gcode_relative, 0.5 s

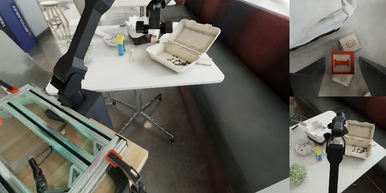R 517 -149 55, 39 11 -91, 26 -97 -1, 48. Camera -251 -346 376, 67 23 -70, 30 -95 -2

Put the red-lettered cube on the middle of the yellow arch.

G91 G1 X0.4 Y0.4 Z-0.9 A0.1 B0.0 C-0.1 S6.0
